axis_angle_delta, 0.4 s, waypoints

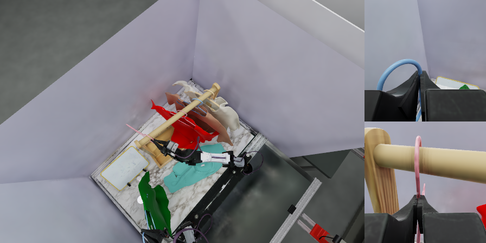R 517 45 512, 90 23 38, 25 -97 2, 4. L 241 337 646, 91 34 23, 37 -93 -10, 5. Camera 286 58 1478, 19 -20 -96, -73 -68 0

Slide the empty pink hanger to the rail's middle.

right position: 0.1 -0.1 0.0; rotation: -0.70 0.72 0.00 1.1; gripper: 0.0
left position: 0.0 0.0 0.0; rotation: 0.92 0.28 0.28 0.1; gripper: 0.0
